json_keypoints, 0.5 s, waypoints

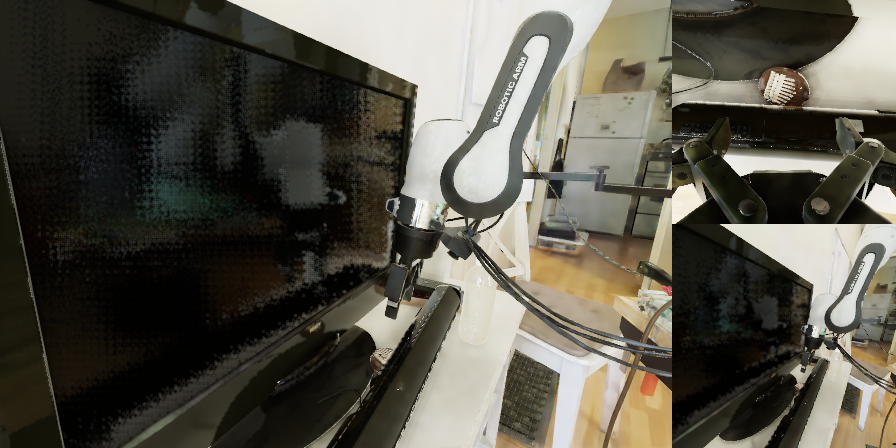R 529 -128 126, 15 3 -99, -25 -97 -7, 89. Camera 520 456 434, 21 -95 -25, -97 -22 2
{"arm": {"points": [510.3, -132.1, 244.3, 542.3, -75.8, 129.5, 514.7, -181.2, 122.0]}}

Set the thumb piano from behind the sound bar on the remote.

{"arm": {"points": [535.9, -130.0, 207.5, 570.5, -76.4, 92.1, 539.0, -180.8, 85.9]}}
